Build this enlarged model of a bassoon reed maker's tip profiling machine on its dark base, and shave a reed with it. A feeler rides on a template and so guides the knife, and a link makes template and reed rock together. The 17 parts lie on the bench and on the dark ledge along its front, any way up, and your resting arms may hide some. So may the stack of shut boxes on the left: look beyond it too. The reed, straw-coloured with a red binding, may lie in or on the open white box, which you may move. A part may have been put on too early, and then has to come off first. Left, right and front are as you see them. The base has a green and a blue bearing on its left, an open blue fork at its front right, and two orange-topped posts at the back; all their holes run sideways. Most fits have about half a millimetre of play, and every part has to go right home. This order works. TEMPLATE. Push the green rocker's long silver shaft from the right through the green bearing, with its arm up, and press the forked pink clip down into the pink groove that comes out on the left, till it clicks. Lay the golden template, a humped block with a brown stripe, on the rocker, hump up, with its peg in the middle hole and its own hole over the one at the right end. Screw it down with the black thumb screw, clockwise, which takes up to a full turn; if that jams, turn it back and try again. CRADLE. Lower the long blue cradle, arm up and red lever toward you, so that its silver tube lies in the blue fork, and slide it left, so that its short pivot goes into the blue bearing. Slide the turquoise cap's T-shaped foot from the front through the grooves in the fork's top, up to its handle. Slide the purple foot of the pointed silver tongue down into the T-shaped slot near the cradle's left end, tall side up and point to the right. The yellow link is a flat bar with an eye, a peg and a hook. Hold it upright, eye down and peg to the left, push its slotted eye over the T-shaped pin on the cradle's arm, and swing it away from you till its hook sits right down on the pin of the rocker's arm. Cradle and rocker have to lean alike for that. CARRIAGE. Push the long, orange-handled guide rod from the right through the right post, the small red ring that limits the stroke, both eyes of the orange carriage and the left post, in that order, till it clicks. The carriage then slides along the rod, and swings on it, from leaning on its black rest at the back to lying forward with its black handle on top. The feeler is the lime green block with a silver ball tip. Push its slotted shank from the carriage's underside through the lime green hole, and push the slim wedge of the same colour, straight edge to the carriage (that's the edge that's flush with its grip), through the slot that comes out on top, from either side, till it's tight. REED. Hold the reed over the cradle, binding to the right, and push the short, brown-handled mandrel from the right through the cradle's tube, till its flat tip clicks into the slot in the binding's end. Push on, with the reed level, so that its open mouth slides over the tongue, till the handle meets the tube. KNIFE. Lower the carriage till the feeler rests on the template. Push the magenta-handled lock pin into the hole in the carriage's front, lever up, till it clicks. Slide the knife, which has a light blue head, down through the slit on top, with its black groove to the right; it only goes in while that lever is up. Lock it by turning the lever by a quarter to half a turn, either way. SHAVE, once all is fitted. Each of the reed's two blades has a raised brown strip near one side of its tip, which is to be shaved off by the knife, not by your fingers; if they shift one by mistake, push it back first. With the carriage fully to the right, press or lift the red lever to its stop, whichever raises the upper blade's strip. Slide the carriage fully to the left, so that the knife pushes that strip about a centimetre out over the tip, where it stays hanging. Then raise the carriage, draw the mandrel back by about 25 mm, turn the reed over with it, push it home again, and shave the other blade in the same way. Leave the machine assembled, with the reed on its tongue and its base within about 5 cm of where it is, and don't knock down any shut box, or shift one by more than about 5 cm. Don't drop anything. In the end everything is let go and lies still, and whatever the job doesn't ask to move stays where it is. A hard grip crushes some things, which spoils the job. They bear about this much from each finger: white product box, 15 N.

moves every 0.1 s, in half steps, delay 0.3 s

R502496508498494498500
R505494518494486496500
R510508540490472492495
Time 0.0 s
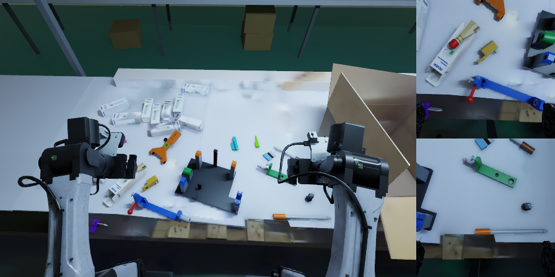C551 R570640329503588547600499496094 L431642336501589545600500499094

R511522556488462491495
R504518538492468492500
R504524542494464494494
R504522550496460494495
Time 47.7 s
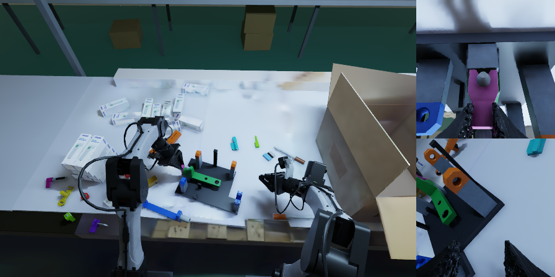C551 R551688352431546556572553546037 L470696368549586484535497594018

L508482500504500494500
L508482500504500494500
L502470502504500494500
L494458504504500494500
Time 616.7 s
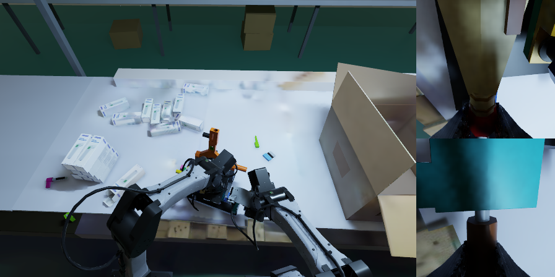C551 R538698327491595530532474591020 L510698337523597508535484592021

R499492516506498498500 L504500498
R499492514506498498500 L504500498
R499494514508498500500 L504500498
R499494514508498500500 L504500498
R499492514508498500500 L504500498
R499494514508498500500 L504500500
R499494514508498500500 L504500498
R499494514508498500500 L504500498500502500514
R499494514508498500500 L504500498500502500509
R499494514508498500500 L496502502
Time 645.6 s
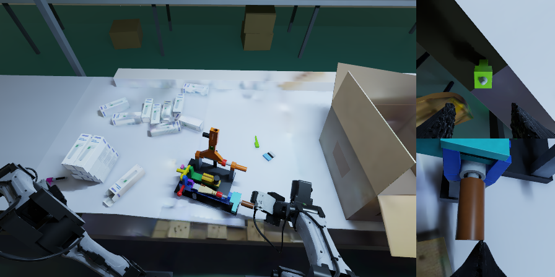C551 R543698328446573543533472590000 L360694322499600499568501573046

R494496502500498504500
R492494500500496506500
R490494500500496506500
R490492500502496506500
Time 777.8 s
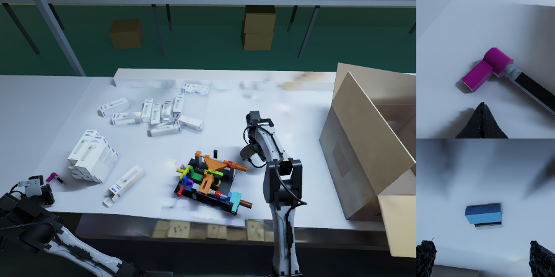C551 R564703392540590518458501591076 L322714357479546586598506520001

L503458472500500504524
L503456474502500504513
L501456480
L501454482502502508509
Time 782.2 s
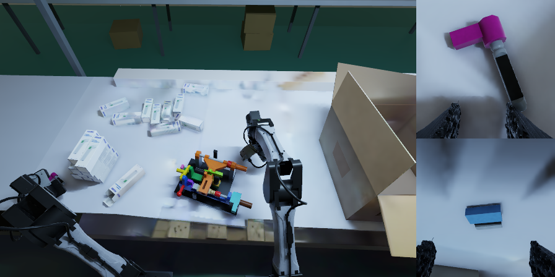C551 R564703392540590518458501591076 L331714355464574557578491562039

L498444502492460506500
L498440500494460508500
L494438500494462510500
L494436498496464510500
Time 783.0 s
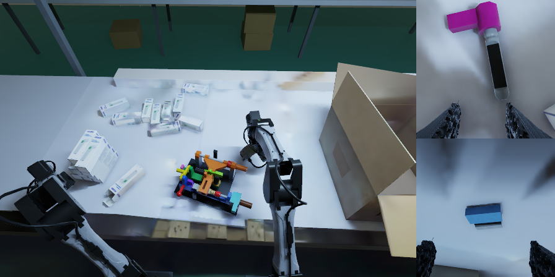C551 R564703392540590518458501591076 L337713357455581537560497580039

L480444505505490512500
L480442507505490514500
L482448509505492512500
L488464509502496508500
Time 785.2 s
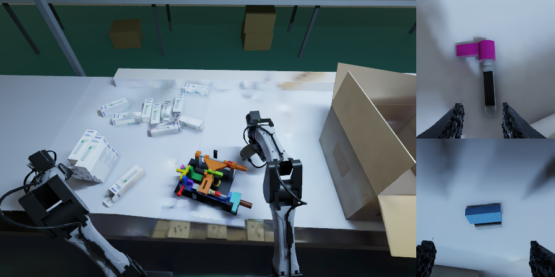C551 R564703392540590518458501591076 L335704362445577534550498586032

L482544501498494498500
L486544499496496498500
L486540501
L484532503
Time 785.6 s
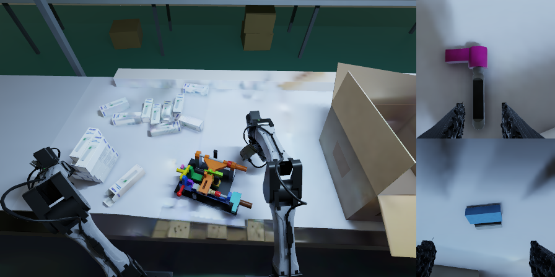C551 R564703392540590518458501591076 L334707365445577532547497588032

L482530505
L482528505
L480526505
L480526505
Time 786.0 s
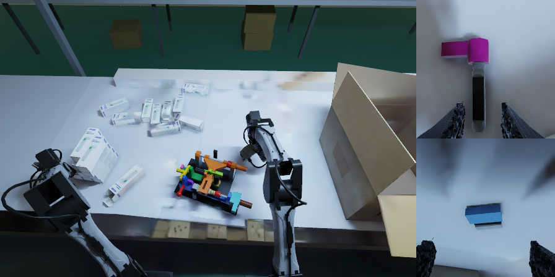C551 R564703392540590518458501591076 L334710365446578530547498588032

L480522505
L482518503
L482516503
L482514503
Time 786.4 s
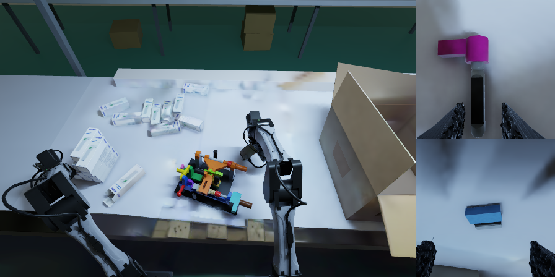C551 R564703392540590518458501591076 L333712365446579530547498588032

L482514503
L482514503
L484514501
L488508499
L492500498
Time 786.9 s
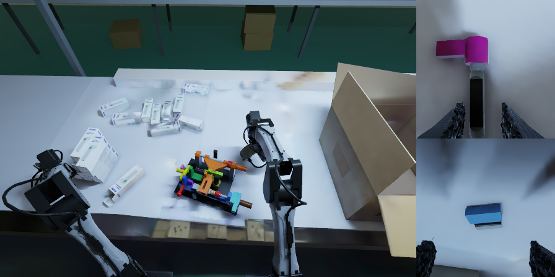C551 R564703392540590518458501591076 L333713365446579530547498588032

L494496498
hold
hold
hold
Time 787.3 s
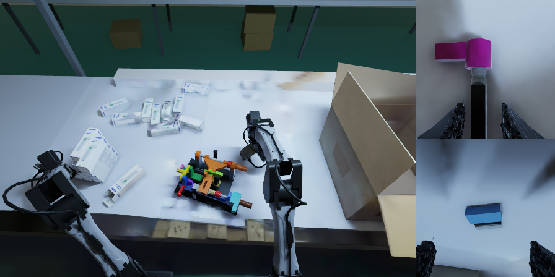C551 R564703392540590518458501591076 L331714366445578530546499589032

hold
L500500500500500498490
L502500500500500498490
L502502500500500498495
L504506498
L504506498
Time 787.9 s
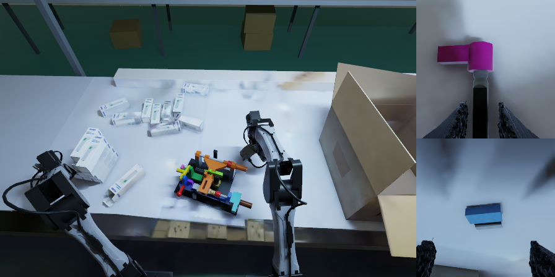C551 R564703392540590518458501591076 L331714366444577530546498589025

L504506498
L504506498
L504506498
L504506498
L504504498
L504502498
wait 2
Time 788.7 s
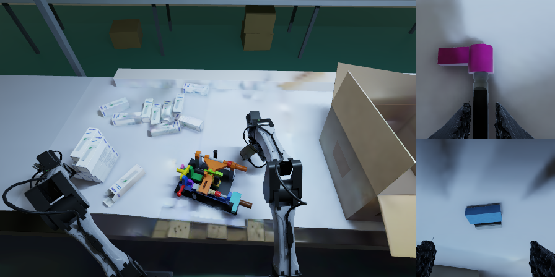C551 R564703392540590518458501591076 L331714366444578530546499589022

hold
L502500502500500500488
L502500502500500500488
L502500502500500500494
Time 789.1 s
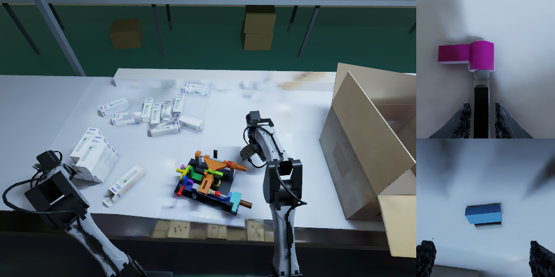C551 R564703392540590518458501591076 L331714365445578529546499589022

hold
hold
hold
L500500502500500500488
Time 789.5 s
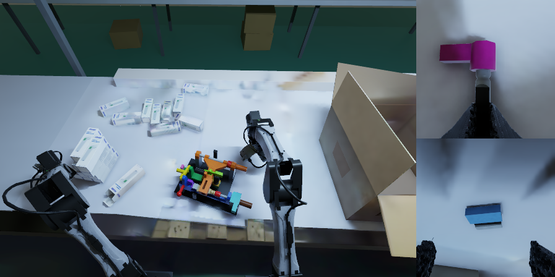C551 R564703392540590518458501591076 L331714365445578529545499589012

L500500502500500500488
L500500502500500500490
L500500502500500500490
L500500502500500500490
hold
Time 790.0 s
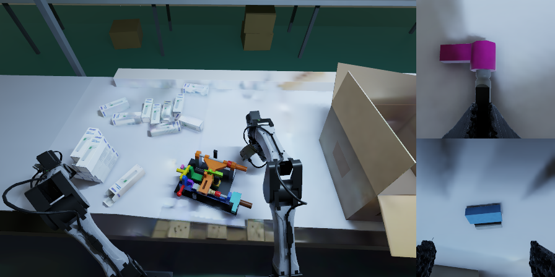C551 R564703392540590518458501591076 L331714365445578529545499589011

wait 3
L498496496
L496492494
L496490490
L493486484
L489482477
L484478469
L482472459
L482468451
L483458441
L485450433
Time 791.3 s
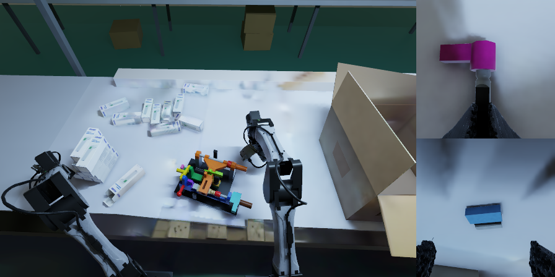C551 R564703392540590518458501591076 L329714364445578529545498589011

L491434430
L493418432502506504490
L497404440504508506490
L501400444504508506490
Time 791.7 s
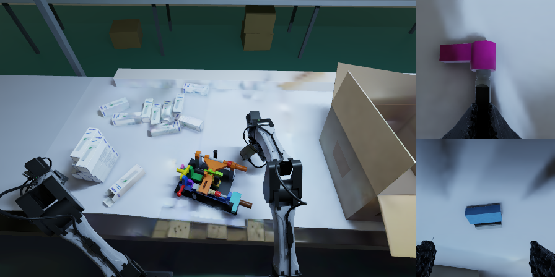C551 R564703392540590518458501591076 L325714355446580527543498591011

L506420464504508506490
L511446479502508504490
L516468491500508502490
L518476493500508502490
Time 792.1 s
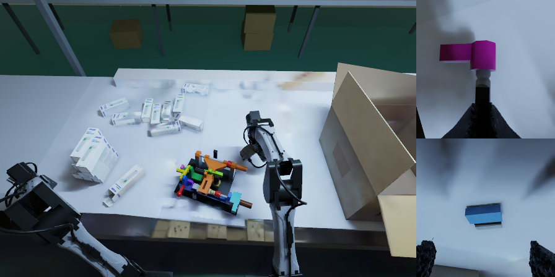C551 R564703392540590518458501591076 L322705346445579527541498591011

L516472495500508504490
L514472495502508504490
L506466500502506506490
L500466502504504506490
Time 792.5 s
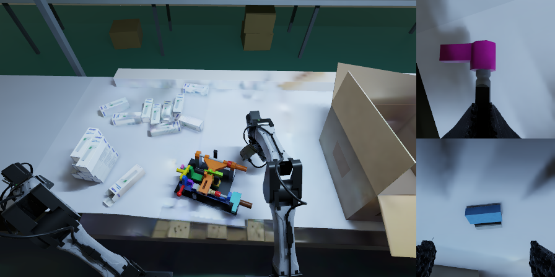C551 R564703392540590518458501591076 L323703344445579527542498591011

L498478500
L498494498
L500506498
L498508496
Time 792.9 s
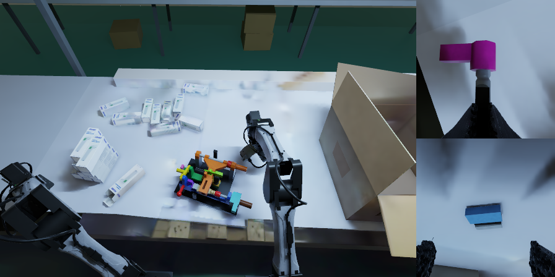C551 R564703392540590518458501591076 L324699344445578529545498589011

L498506498
L496504498
L498504500
hold
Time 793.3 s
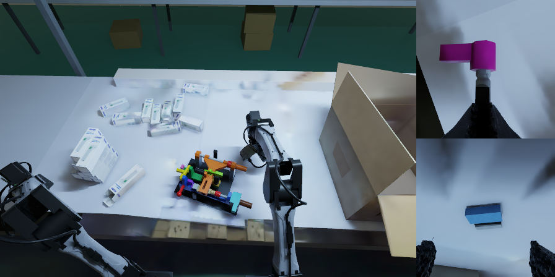C551 R564703392540590518458501591076 L324699344445578530546498589011

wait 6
R494472498 L496486500498506506490
R486446495 L492468498497514512490
R477410483504506508500 L488438497495524522490
R470394465509512518500 L486410495493532530490
R467394444511520529493 L486382493492538540490
R465380436518524539493 L486364497492540546490
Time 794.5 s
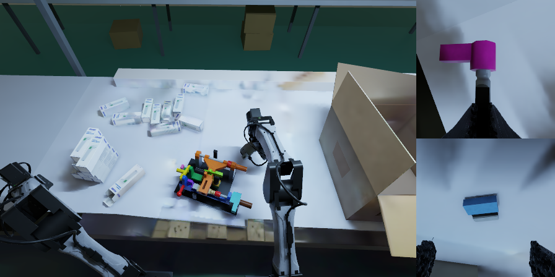C551 R563698393540590520458499591076 L324699344445578530548500588011

R461384434520528545491 L490366496490542549490
R461410432516530549495 L494374496488542549490
R467454448508522538500 L498414498490530535490
R467482448500524538495 L500416496488530535490
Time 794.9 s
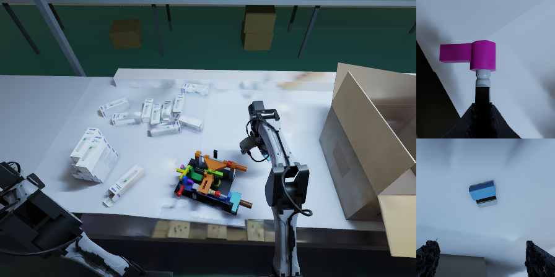C551 R560684388532592523466489593068 L322686342438570536560512579011

R465488446498528542495 L504410496486530539490
R459484438496532548494 L512398497484536543490
R457470434497534552500 L518384501486538547490
R453466436497536554494 L531388517486542547490
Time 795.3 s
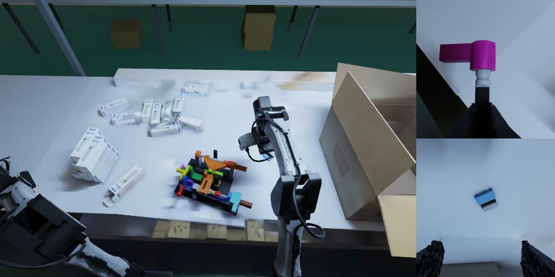C551 R555677381518595525478479595062 L321674341434562542568527568011

R449474434493536554500 L541400526484546543490
R445482435487536553495 L556420539482548539490
R443484435483536553500 L568430549482550535490
R445480437482536551495 L581442558483552531490
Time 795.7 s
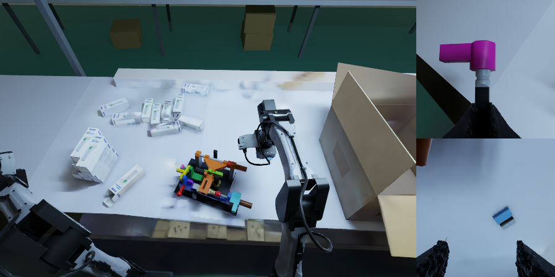C551 R550676374502598521498479598054 L324661340431553549572545553011

R447478435480536551500 L591448564485554529490
R457474448486528541500 L572464547489542521490
R460474452484526539500 L576474542489542517490
R458474450482526539500 L580480544489542513490
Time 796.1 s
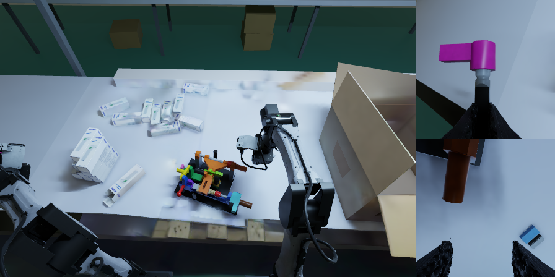C551 R544677366485598514517488598048 L331653346435547560573561532011

R462478452484524535500 L580484542489538511490
R462474450482526535493 L590484546490540510490
R460470450482526537493 L594484543490542510490
R462470454482524535500 L588486538492540508490
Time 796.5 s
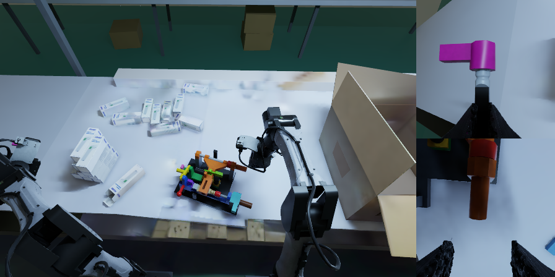C551 R540676361472596510529499596048 L340650352443545569572568515011

R462470452480524535500 L594488537492542506490
R462468452478524535500 L596490535492540506490
R464468452478524535500 L596492533492540504490
R470468459483520529500 L575492522494530502490
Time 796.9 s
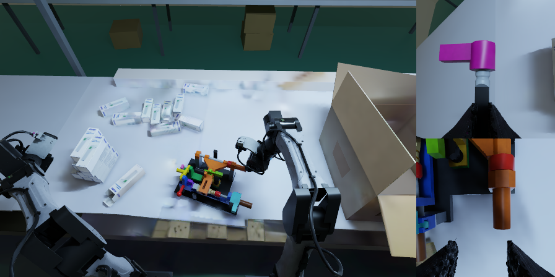C551 R536676356462592506539510592041 L351649359454545576570572499011

R472468463485518527494 L567494515496526502490
R474468467487516525494 L561494511496524502490
R476470467487514523500 L563494513496524502490
R478472467489512521500 L561492513498522500490
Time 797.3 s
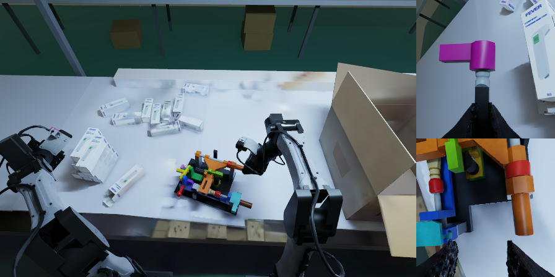C551 R533675353454589502545522586040 L361648364465547581567573486011

R480472469489510521500 L553492509498520500490
R481472471491510518500 L546494506498518498490
R483472473491510518500 L544494504498516498490
R483472471491510516500 L544492506498516498490
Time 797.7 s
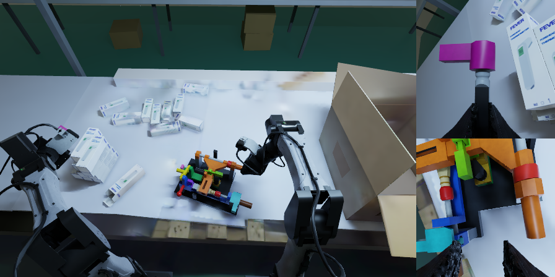C551 R531674351449586501548528583035 L367649366471548583564574479011

R483472471493508516500 L546490506500516500490
R483472473493508516500 L542488506500514500490
R485474475495506516500 L536488502500512500490
R487476477495506514500 L530490501500510498490
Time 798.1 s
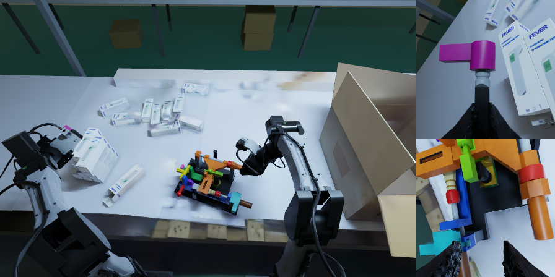C551 R530674350447585500550532581035 L370649367475549584563574476011

R487476477495504512500 L528490499500508498490
R489476479497504512500 L526490499500508498490
R491478482496504510500 L526490499500508498490
R493486486498502508500 L526490499500508498490
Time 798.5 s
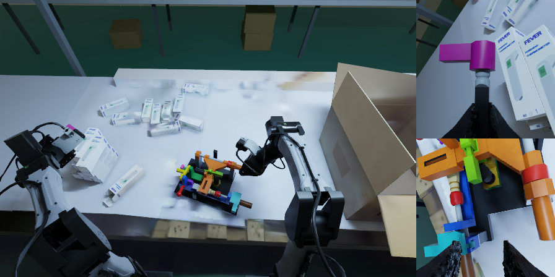C551 R530673349445584499550534580035 L372649368477549584562574474011

R496496494 L522490499500506498490
L514492499
L506496500
hold
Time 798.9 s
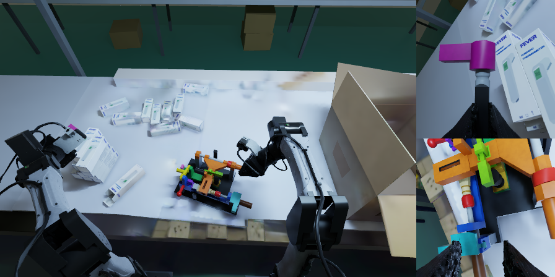C551 R528670347441581500550537578035 L374649368479549585562574473011

hold
L498496500
L498496502
L498496502
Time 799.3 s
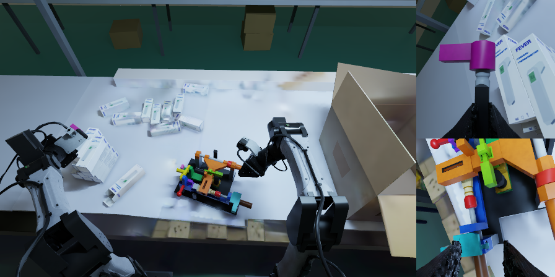C551 R528670347441580499550537578035 L375648367481549585562573471011

L498496502
L498496502
L498496500
L496496500
L498496500
R494498494492506506500 L526498509500512502490
R487492487487512513500 L557500517498522502490
R481488481481516517500 L579500522498530502490
R477480477477518521500 L591502520496536502490
R475472473477520523500 L593504511496536502490
R475468471477520525500 L590506508496536500490
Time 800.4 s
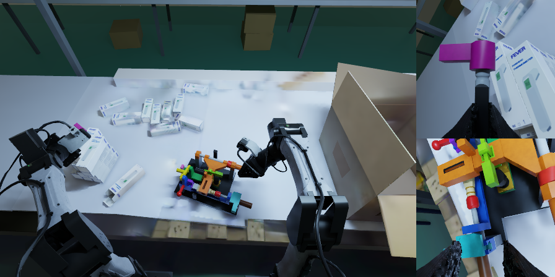C551 R527671346439579498551541575035 L379648369485550586560573468011

R475466471477522525500 L594510505496536498490
R473462473477520525500 L598512501494538496490
R475460475477520525500 L598516499494536496490
R475460475475520525500 L598518493494538496490
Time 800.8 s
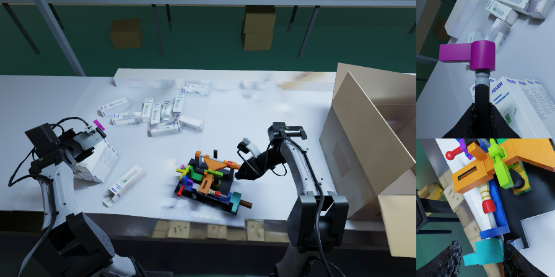C551 R525670343432573495553554565035 L393648373501550587551574457011

R477462475473520525500 L598516489494538496490
R477462475475520525500 L597520487492536494490
R477464477477516523500 L601522483492538494490
R475468481481514521500 L601522479492538492490
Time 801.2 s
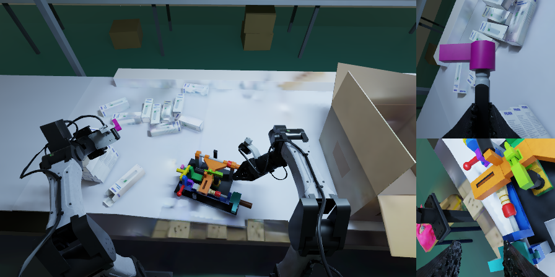C551 R522667339424565494553566553035 L408648374517551585542574447011

R475470485485512519500 L599522475492536492490
R481476487491508514500 L599522471492536492490
R486478495496504510500 L599526467490538492490
R490480498502502506500 L596530463490538490490
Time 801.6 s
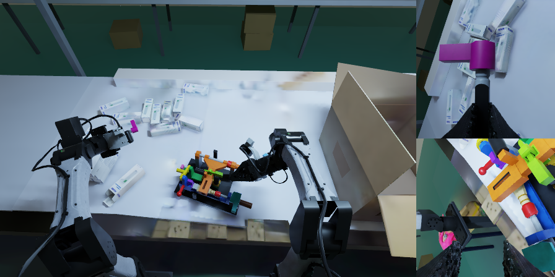C551 R519665337418557494550577541035 L423648374533551579532573440011

R492482498504502506500 L594532457488538491490
R494484500504502504500 L596532453488538491490
R492484500504500504500 L594530451488538491490
R494486500506500504500 L594530447487538489490
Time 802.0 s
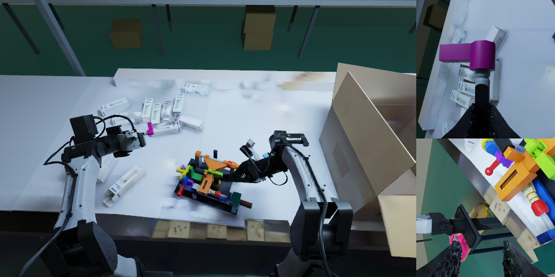C551 R518664336416554493549580535035 L438647372548551572521573435011

R496490502 L591530443487538489490
R496492502 L589530442487536489490
R498498502 L587530438487536489490
L587528436487536489490
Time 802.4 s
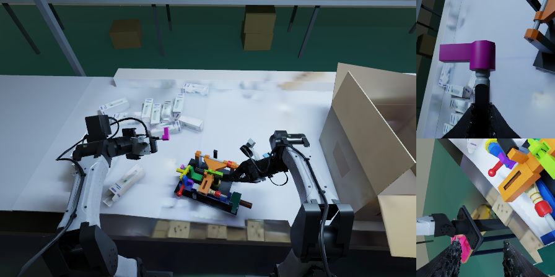C551 R518663335415553494548580535035 L452648367562550561509572431011

L583530434487536489490
L581532430485538489490
L579534428485536489490
L578534426483536487490
